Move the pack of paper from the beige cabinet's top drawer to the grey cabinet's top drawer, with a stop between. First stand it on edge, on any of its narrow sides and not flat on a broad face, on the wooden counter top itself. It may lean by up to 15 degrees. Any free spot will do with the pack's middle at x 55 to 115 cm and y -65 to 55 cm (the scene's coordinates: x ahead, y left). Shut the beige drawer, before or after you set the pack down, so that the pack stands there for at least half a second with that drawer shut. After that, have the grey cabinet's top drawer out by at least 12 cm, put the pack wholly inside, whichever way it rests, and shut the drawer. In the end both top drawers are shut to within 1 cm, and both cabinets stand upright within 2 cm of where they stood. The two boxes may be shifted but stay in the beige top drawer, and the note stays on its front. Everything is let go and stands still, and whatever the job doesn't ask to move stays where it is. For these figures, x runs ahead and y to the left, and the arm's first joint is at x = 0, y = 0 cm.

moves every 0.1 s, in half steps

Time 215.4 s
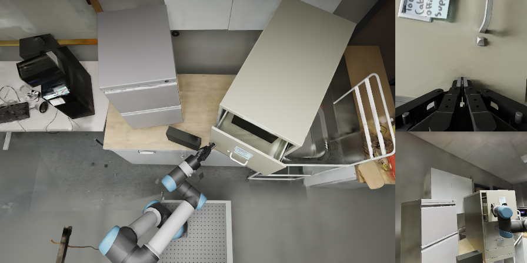C572 R521791324575503566508599486001

R528510549
R528510549
R528510549
R525510542
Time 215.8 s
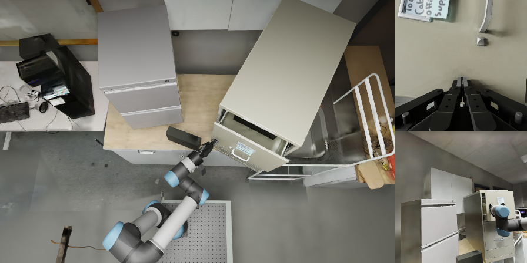C572 R524791329575503566508599486001

R527510543
R526510545
R528510546
R528510549
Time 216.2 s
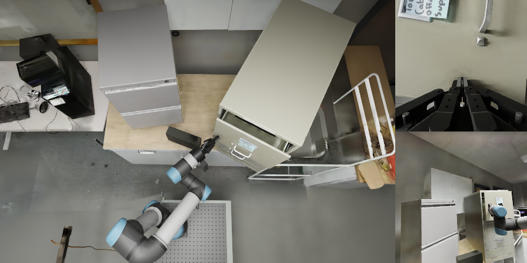C572 R527791333575503566508599486001

R528510549
R528510549
R528510549
R525510542
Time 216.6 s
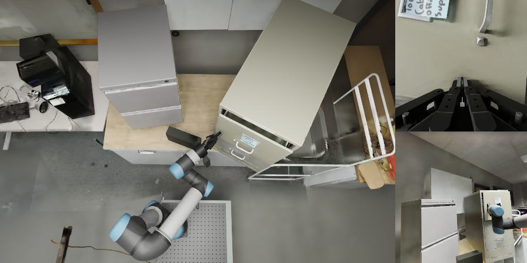C572 R530791338575503566508599486001

R524510541
R523510538
R521510534
R519512531
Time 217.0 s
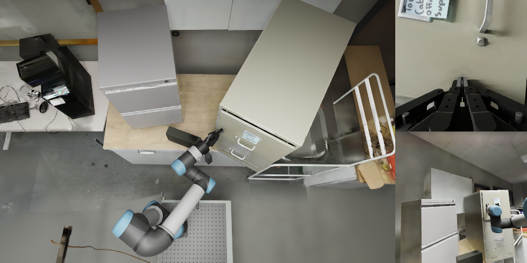C572 R532791342575503566508599486001

R516512527
R513512520
R511510516
R507510511
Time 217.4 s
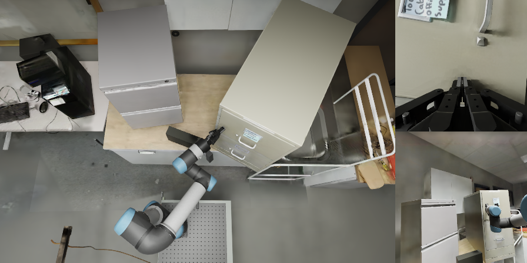C572 R533791344575503566508599486001

R500512500
R495512490
R492512483
R490510482
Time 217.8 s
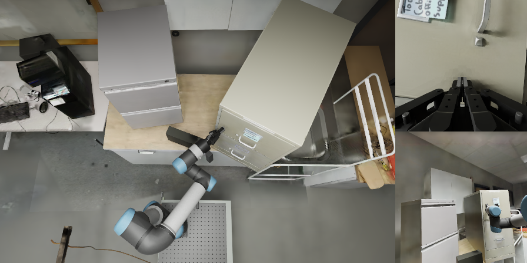C572 R533791344575503566508599486001

R488498481499500502540
R487486480499500502540
R483476478499500502540
R482470477500500500540
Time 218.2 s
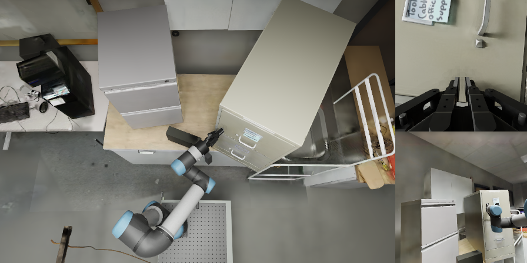C572 R531790341575504566508599485017

R482466477500500500540
R482462477500500500540
R486468481500500500540
R490476486500500500540
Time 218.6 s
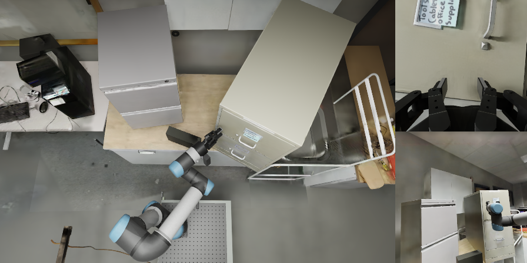C572 R529786339575504566507599485052

R494486491500500500539
R496492495500500500527
R497494498500500500514
R498496499500500500506
